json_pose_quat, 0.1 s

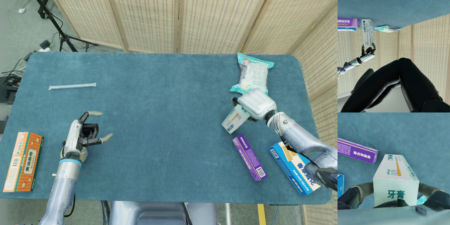R 492 -304 173, -1 0 -100, 74 67 -1, 56, tips -7 92 118, -24 142 137, -25 77 86, -40 78 73, -56 70 69. L 417 178 227, 52 -84 -18, 85 53 0, 72, tips 10 79 127, 26 141 143, 32 71 98, 44 75 81, 57 70 67. Camera 233 -34 850, 35 0 -94, 2 -100 0
{"right": {"position": [0.492, -0.304, 0.173], "rotation": [0.006, -0.405, -0.914, 0.000], "gripper": 0.056, "thumb": [-0.007, 0.092, 0.118], "index": [-0.024, 0.142, 0.137], "middle": [-0.025, 0.077, 0.086], "ring": [-0.040, 0.078, 0.073], "little": [-0.056, 0.070, 0.069]}, "left": {"position": [0.417, 0.178, 0.227], "rotation": [0.561, 0.372, 0.670, -0.312], "gripper": 0.072, "thumb": [0.010, 0.079, 0.127], "index": [0.026, 0.141, 0.143], "middle": [0.032, 0.071, 0.098], "ring": [0.044, 0.075, 0.081], "little": [0.057, 0.070, 0.067]}}

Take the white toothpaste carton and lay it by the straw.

{"right": {"position": [0.494, -0.301, 0.203], "rotation": [0.006, -0.405, -0.914, 0.001], "gripper": 0.010}, "left": {"position": [0.410, 0.139, 0.217], "rotation": [0.561, 0.373, 0.669, -0.313], "gripper": 0.079, "index": [0.026, 0.140, 0.143]}}
